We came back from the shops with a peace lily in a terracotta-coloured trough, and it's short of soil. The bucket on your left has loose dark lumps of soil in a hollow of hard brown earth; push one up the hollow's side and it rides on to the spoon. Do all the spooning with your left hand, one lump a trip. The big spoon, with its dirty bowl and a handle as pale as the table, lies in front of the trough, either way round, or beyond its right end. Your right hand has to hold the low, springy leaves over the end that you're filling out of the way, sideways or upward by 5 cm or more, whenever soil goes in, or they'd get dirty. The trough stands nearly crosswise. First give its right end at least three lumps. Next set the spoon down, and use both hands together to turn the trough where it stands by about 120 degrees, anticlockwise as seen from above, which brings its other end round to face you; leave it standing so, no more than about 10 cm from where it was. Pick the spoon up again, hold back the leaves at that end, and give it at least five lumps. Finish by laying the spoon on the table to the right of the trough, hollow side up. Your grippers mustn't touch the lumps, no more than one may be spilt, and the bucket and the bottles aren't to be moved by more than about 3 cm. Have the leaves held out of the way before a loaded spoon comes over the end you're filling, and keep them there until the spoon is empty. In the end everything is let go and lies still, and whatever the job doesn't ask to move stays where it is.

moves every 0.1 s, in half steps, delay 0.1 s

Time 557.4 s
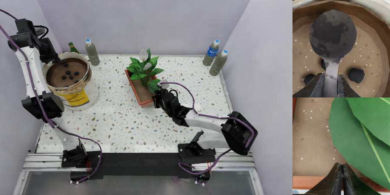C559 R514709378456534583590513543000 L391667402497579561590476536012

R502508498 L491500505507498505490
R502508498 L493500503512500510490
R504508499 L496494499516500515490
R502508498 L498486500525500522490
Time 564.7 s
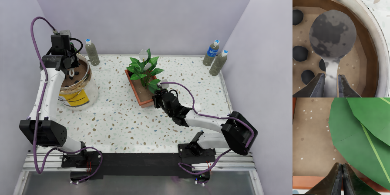C559 R514709378456534583590513543000 L412664397475559577596504528012

R502508498
R502508498
R502508498 L481504493491506494490
R502508498 L464508486482510489490
R502508498 L450512481474516483490
R502508498 L441514476471518481490
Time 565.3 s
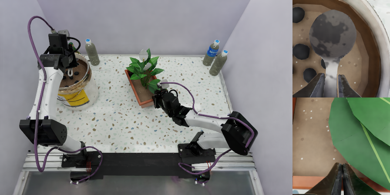C559 R514709378456534583590513543000 L409664397477562575596502528012

R502508498 L470518477474520485490
R502508498 L484522475474524485490
R502508498 L492520476476526486490
R502508498 L486516477480524484490
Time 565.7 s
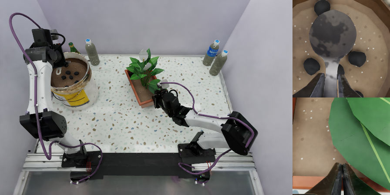C559 R514709378456534583590513543000 L400665395483571568597498526012

R502508498 L483514481484518487490
R502508498 L489514480484518489490
R502508498 L499510484486518489490
R502508498 L498508486488518490490
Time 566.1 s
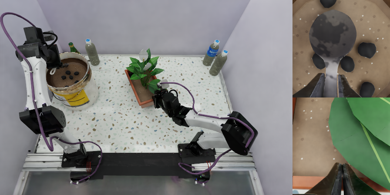C559 R514709378456534583590513543000 L396667393489577563597496522012

R502508498 L493510483488514490490
R502508498 L491510482488514490490
R502508498 L494508485490514490490
R502508498 L500508488491512490490
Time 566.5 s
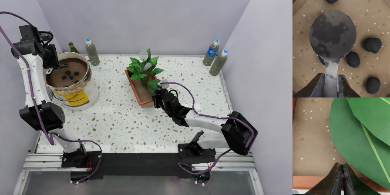C559 R514709378456534583590513543000 L393667392493580560598494520012

R502508498 L508506487493512491490
R502508498 L510504490495510493490
R502508498 L510502491497510493490
R502508498 L507502493499510494490
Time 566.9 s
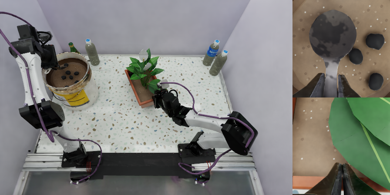C559 R514709378456534583590513543000 L393668391495581558598493519012

R502508498 L507504495499508496490
R502508498 L505504497499504496490
R502508498 L504504499
R502508498
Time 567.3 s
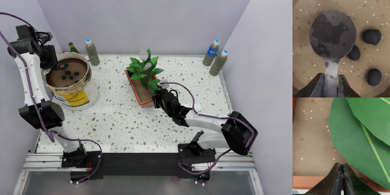C559 R514709378456534583590513543000 L394668391498581558598491515012

R502508498
R502508498
R502508498
R502508498 L497508506498500500490
R502508498 L494516511
R502508498 L494516511496500499490
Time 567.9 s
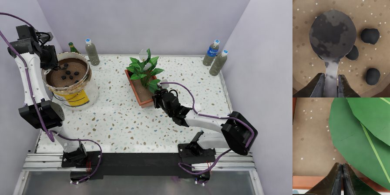C559 R514709378456534583590513543000 L394668391499582557598490515012

R502508498 L494516513
R502508498 L494514513498500500490
R502508498 L494510513
R502508498 L493508515498500500490
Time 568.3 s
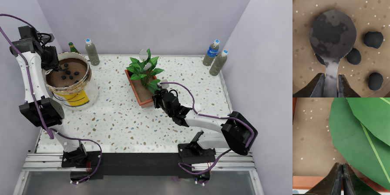C559 R514709378456534583590513543000 L393672392500584555598490515012

R502508498 L493508517
R502508498 L491506515
R502508498 L495506507
R502508498 L497500504
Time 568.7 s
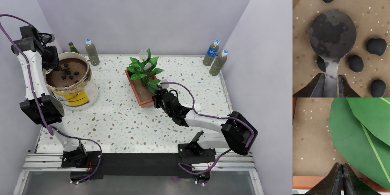C559 R514709378456534583590513543000 L393674394501584554598489515012

R504508499 L497500506
R502508498 L497500506
R502508498 L497500504
R502508498 L497500504
R504508499 L497500506
R502508498 L497500506
R502508498 L497500504
R504508499 L497500504
R504508499
R502508498
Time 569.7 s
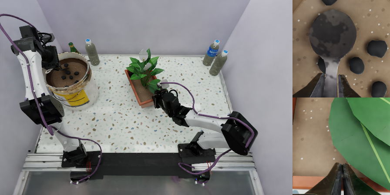C559 R514709378456534583590513543000 L392673395501584554598489515012

R502508498
R504508499
R502508498
R502508498
R502508498
R502508498
R504508499
R502508498
R502508498 L500502502
R504508499 L499506504498500500490
R504508499 L499504504
R502508498 L499504504
R502508498 L499504504
R504508499 L499504504
R502508498 L499504504
R502508498 L499504504
R502508498 L500502502
R504508499
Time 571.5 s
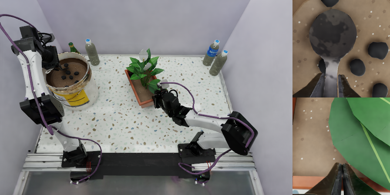C559 R514709378456534583590513543000 L392674395501584554598489515012

R502508498
R502508498
R504508499
R504508499 L503498496
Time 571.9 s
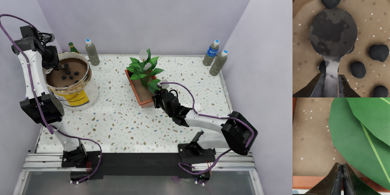C559 R514709378456534583590513543000 L392674396501584554598489515012

R502508498 L503498496
R504508499 L503498496
R502508498
R502508498 L501498496
R502508498
R502508498
R502508498
R502508498
R502508498 L500502502
R502508498 L499504504
R502508498 L499504504
R502508498 L499504504
R502508498 L499504504
R502508498 L499504504
R502508498 L499504504
R502508498 L499504504
R502508498 L499504504
R502508498 L497504504
R502508498 L497504504
R502508498 L497502504
R502508498 L499504504
R502508498 L499502504
R502508498 L499502504
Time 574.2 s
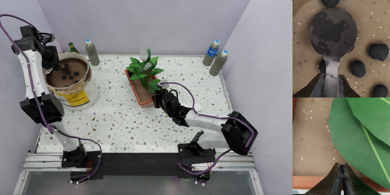C559 R514709378456534583590513543000 L392674396501584554598489515012

R502508498 L498502502
R502508498
R502508498
R502508498
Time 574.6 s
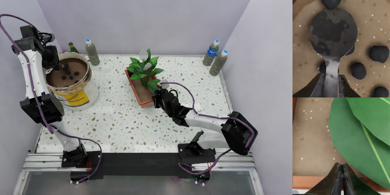C559 R514709378456534583590513543000 L392674396501584554598489515012

R502508498
R502508498 L500498500
R502508498 L500496500
R502508498 L499496506
R502508498 L499496506
R502508498 L499496508
R502508498 L499496508502500500490
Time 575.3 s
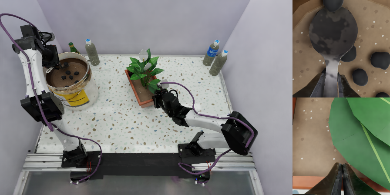C559 R514709378456534583590513543000 L391675398501584554598489515012

R502508498 L499494504
R502508498 L500492502
R502508498 L497490506
R502508498 L496490510
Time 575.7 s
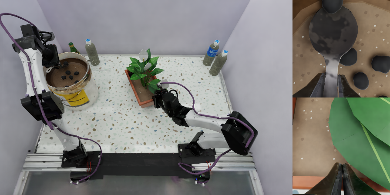C559 R514709378456534583589513543000 L391675399501584554598489515012

R502508498 L494488511504500503490
R502508498 L494488511506500503490
R502508498 L494488511506498503490
R502508498 L494488509506500503490
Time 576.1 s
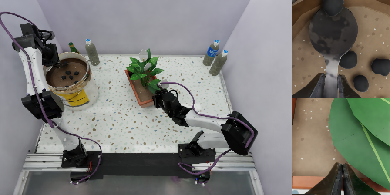C559 R514709378456534583589513543000 L390675400501584554598489515012

R502508498 L496488510506500503490
R502508498 L497490508
R502508498 L497490506
R502508498 L497490506
R502508498 L497490506
R502508498 L497490506
R502508498 L497490506
R502508498 L497490506
R502508498 L497490506
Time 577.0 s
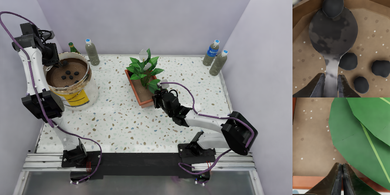C559 R514709378456534583589513543000 L390675401501584555598490515012

R502508498 L497492504
R502508498 L500494502
R502508498 L502494500
R504508499 L502494500
R502508498 L500494500
R502508498 L500494500
R502508498 L500496500
R502508498 L500496500
R502508498 L500496500
R502508498 L500496500
R502508498 L500496500
R502508498 L500496500
R502508498 L500496500
R502508498 L500496500
R502508498 L500496500
R502508498 L500492500
R502508498 L502488498504500501490
R502508498 L500486498
R502508498 L501482496506500501490
R502508498 L500476498508500501490
R502508498 L502472500510500504490
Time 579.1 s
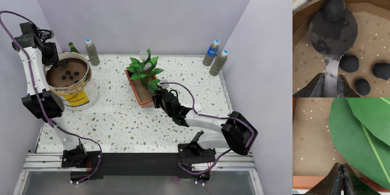C559 R514709378456534583589513543000 L389674402499583556598490515012

R502508498 L502468498510500504490
R502508498 L503468496508500501490
R502508498 L503470492510500504490
R502508498 L504472490511500504490
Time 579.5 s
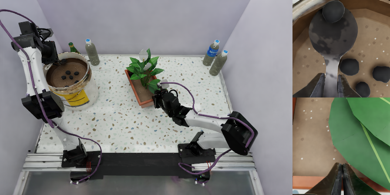C559 R514709378456534583589513543000 L389672403498581559598491515012

R502508498 L506478489515500505490
R502508498 L507486485517500507490
R502508498 L507494485521502508490
R502508498 L506496489525502510490
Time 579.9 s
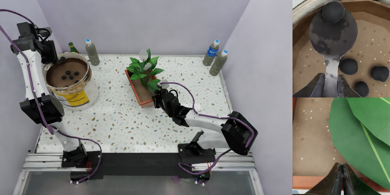C559 R514709378456534583589513543000 L389669401496576565599493514012

R502508498 L501502494531502511490
R502508498 L500504498533502512490
R502508498 L500508502534502512490
R502508498 L497506508533502512490
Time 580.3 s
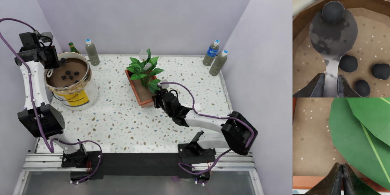C559 R514709378456534583589513543000 L391671398493567574599496513012

R502508498 L494506511531502511490
R502508498 L494504511529502511490
R502508498 L494508509527504511490
R502508498 L495510505527504511490
